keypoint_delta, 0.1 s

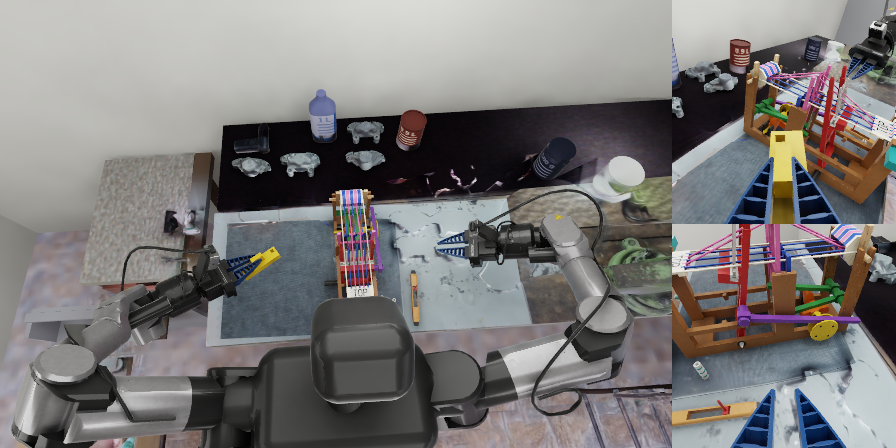R 274 981 344, -86 50 10, 12 0 99, 15. L -218 895 281, 81 24 53, 58 -20 -79, 12. Camera 1133, -2 92 39, 100 2 0

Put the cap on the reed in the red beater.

R500500500501500504500500496 L553484531511495474530491459
